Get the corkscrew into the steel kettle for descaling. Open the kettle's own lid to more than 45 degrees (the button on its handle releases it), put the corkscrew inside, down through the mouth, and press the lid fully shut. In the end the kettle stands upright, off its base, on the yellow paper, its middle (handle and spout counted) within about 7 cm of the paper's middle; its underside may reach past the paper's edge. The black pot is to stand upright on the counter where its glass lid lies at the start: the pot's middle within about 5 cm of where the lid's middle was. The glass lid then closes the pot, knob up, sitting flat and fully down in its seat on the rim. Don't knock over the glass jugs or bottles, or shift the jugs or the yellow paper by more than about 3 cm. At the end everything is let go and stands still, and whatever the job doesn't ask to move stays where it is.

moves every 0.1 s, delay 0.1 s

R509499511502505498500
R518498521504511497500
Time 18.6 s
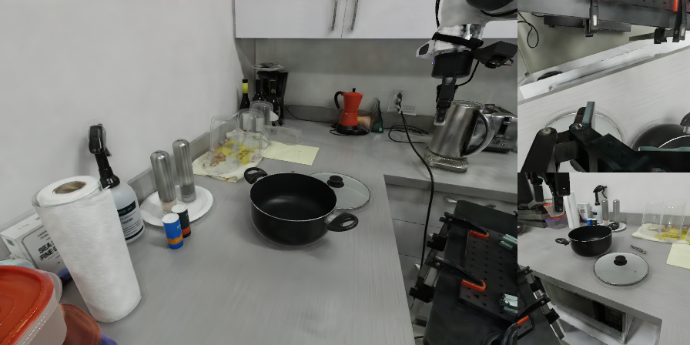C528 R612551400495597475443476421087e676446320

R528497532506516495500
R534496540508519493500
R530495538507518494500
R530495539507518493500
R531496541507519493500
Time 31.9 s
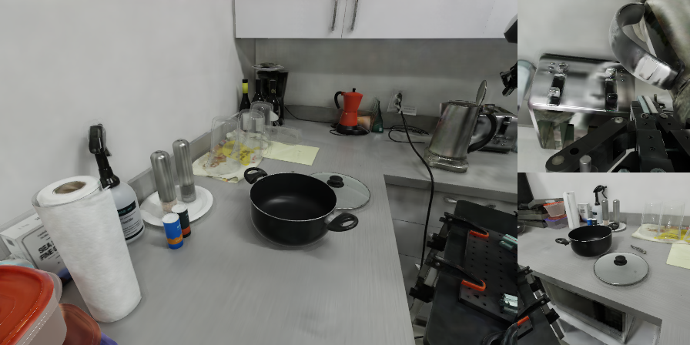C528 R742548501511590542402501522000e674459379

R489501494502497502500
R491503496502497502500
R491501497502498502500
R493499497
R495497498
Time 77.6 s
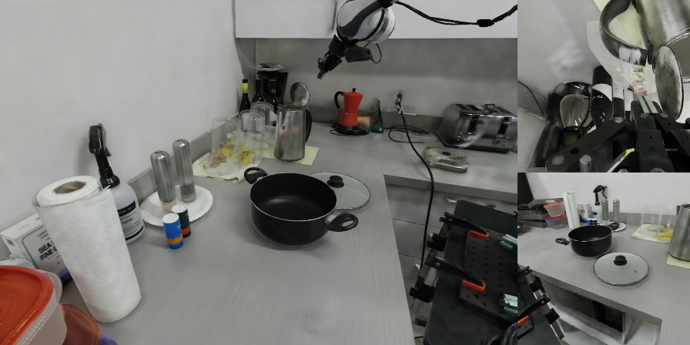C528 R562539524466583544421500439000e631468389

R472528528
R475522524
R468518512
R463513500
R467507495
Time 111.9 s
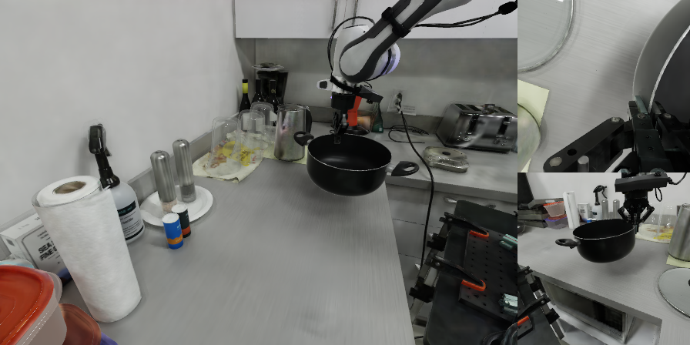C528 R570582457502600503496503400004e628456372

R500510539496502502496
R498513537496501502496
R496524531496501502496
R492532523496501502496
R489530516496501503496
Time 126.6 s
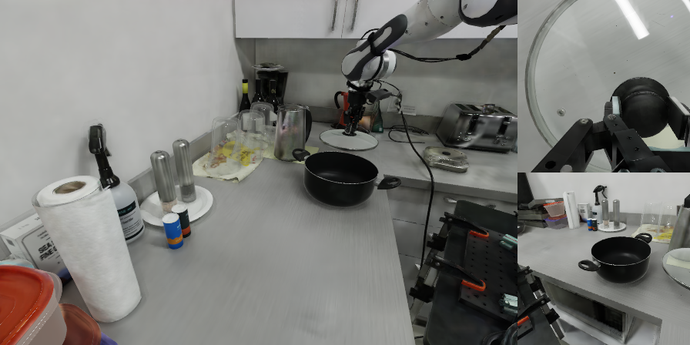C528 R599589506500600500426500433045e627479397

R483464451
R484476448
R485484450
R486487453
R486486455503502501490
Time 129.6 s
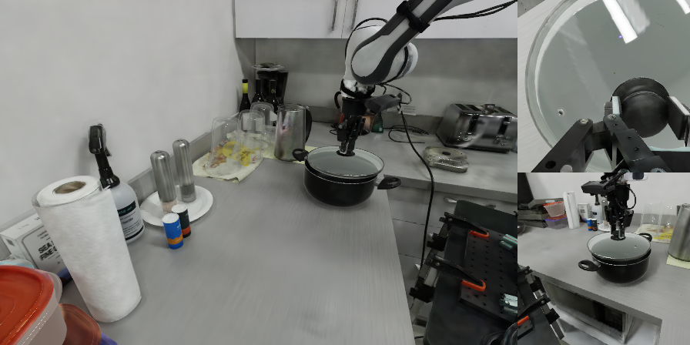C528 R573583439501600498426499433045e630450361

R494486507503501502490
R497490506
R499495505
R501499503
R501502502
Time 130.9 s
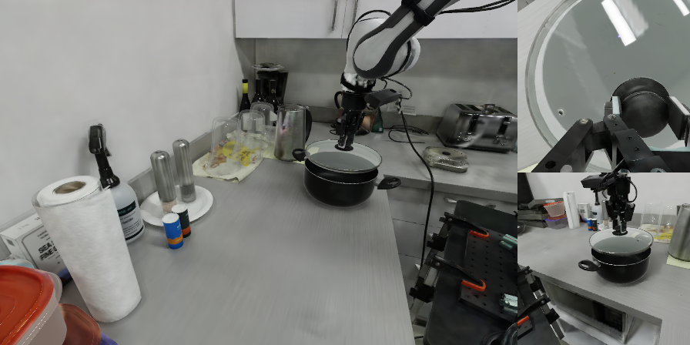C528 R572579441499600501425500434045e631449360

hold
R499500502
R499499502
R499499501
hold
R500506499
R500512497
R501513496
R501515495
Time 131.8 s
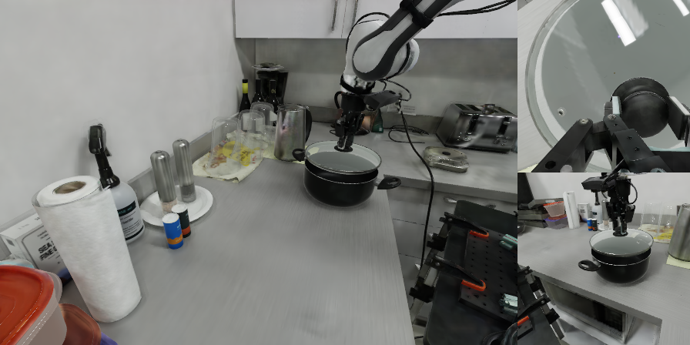C528 R572580441500600501425500434045e631449361

R501515495
R501511495
R500510494
R500509494
R500508494
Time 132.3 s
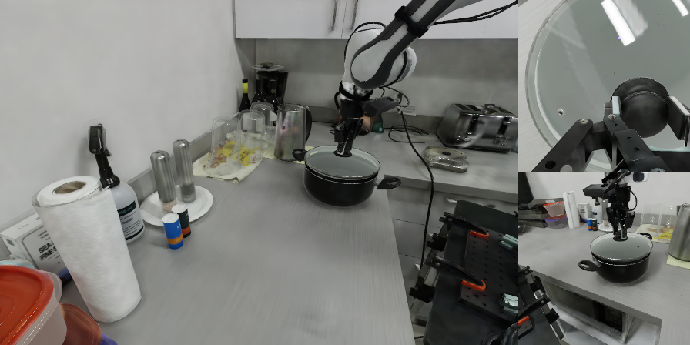C528 R572585441500600501425501434045e629451363

R500509494
R501510494
R501510494
R501507494
R500504494
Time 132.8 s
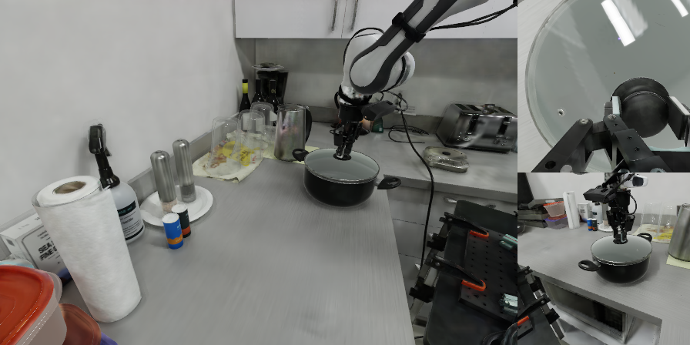C528 R572588441500600501425501434045e627452364

R500502494
R500501494
R500501494
R500501495
R500500495
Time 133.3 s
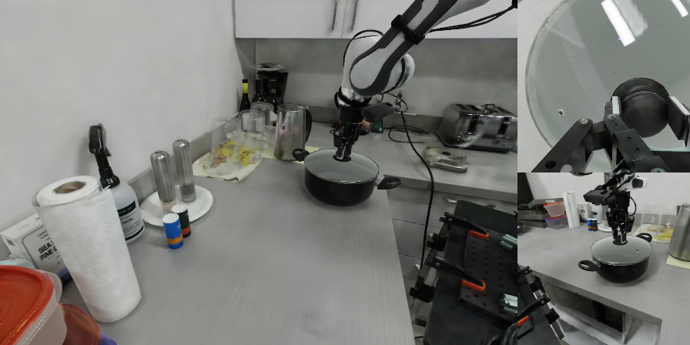C528 R572588441500600501425501434045e627452364

R500500495
R501500496
R501499497
R501499497
R501499497
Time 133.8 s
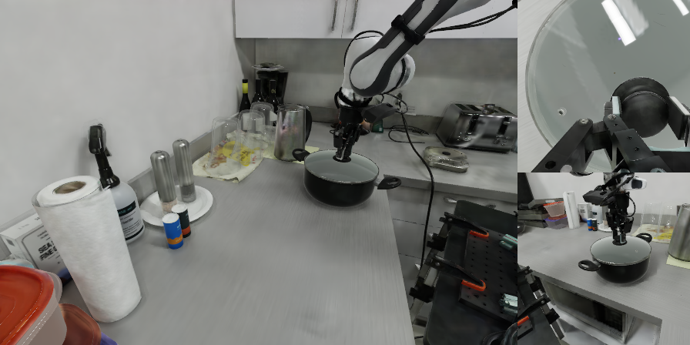C528 R572589441500600501424500435045e627452364

R501499498
R501499498
hold
hold
hold
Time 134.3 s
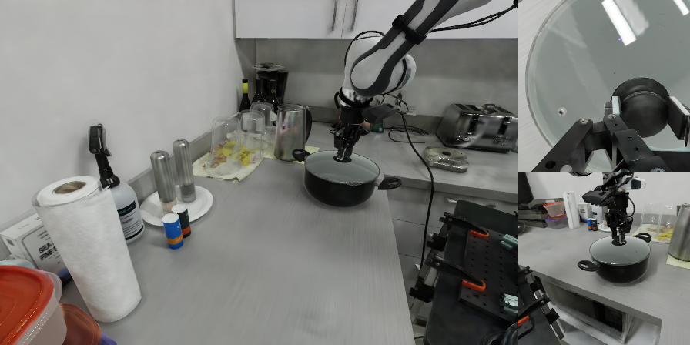C528 R572589440499600501425500434045e627452364

hold
hold
R500499501499500499525
R500499501499500499525
R500499501499500499525
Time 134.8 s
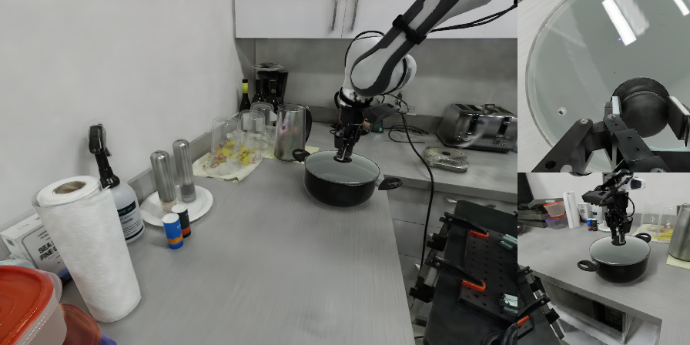C528 R572589440499600501425500434049e628452364

R500500500499500499518
R501503500499500499509
R501506500
R501506501
R501506502
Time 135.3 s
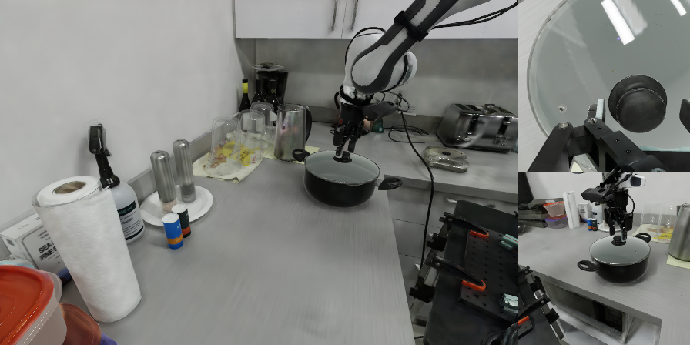C528 R572587440499600500425500434070e628451363

R500505502
R500505502
R500504503
R499502503
R499485504
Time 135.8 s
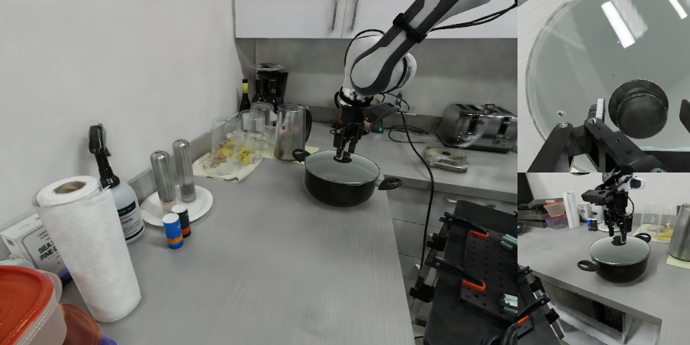C528 R572588439500600500425500434070e628451363

R499468503
R500450501
R502437498
R504432496
R506433495
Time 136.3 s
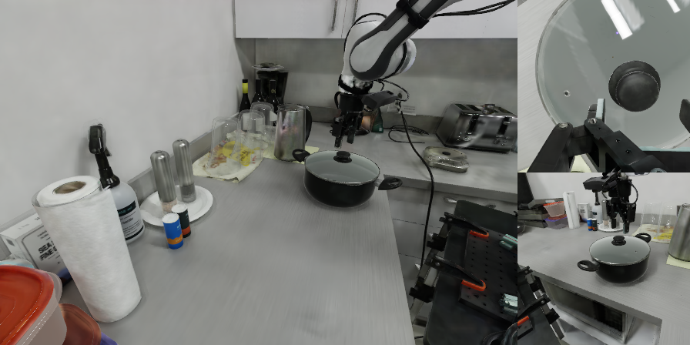C528 R571578441499600499425499434070e630449361

R507453494
R508472495
R508488496
R508497497501500497500
R508499497501500497500
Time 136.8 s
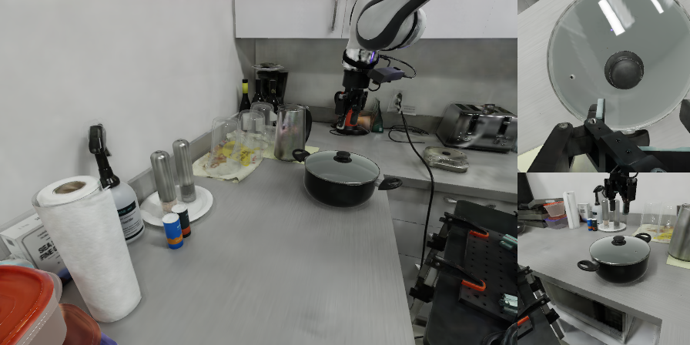C528 R570564441497600499425497434070e636446355

R508498497502500497500
R506498497
R505498497
R503497496
R502497497
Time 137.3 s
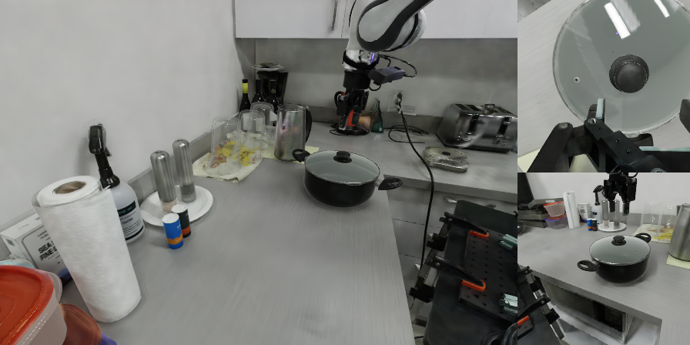C528 R572564441500600500425500433070e636446354

R501498498
hold
hold
hold
hold
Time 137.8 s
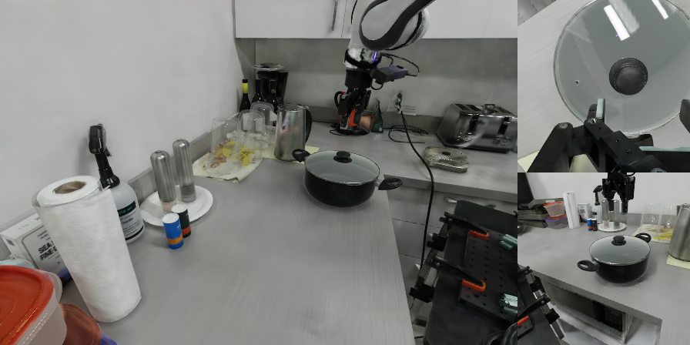C528 R572563440500600500425500434070e637445353

hold
R499501502
R499501502
R499501502
R499501502
R499501502
R499501502
R499501502
R499501502
R499501502
R499501502
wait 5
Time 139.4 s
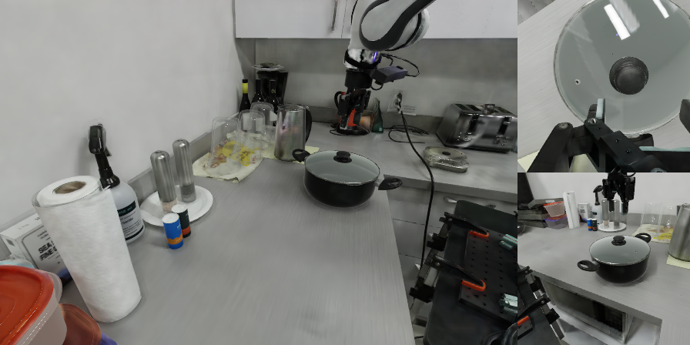C528 R572563440500600501425500434070e637445354

done
